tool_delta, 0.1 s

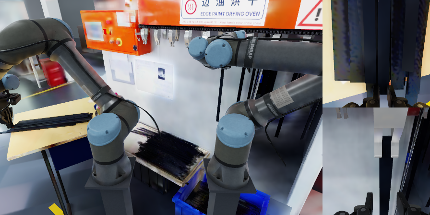R 293 267 933, 55 42 72, 80 -1 -60, 36. L -847 559 896, 0 100 0, 25 0 -97, 14. Camera 577, -1 46 89, 100 2 0

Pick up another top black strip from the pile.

R472500459494492507501 L502500482500500500486
